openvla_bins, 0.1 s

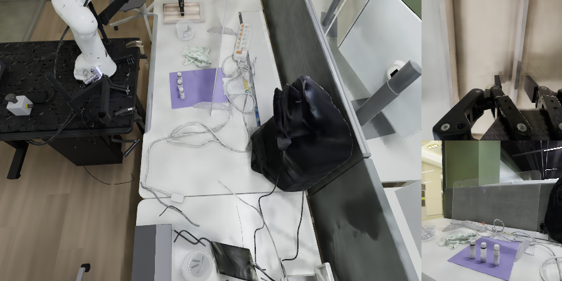R -192 -872 1649, -1 46 89, -11 -88 46, 40. Camera 1092, 1 -46 -89

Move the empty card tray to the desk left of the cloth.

128 125 121 128 128 128 116
